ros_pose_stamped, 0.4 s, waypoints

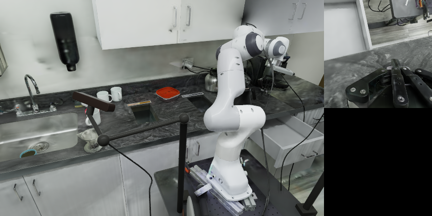R 326 -470 162, -19 33 -93, 21 94 29, 0. Camera -610 534 763, 82 -28 -50, -33 -95 0
pose: {position: {x: 0.3259, y: -0.4696, z: 0.1619}, orientation: {x: -0.088, y: -0.977, z: -0.156, w: 0.114}}
gripper: {position: 0.0005}

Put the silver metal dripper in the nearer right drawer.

pose: {position: {x: 0.3570, y: -0.2886, z: 0.1519}, orientation: {x: 0.072, y: -0.972, z: -0.191, w: 0.116}}
gripper: {position: 0.0000}
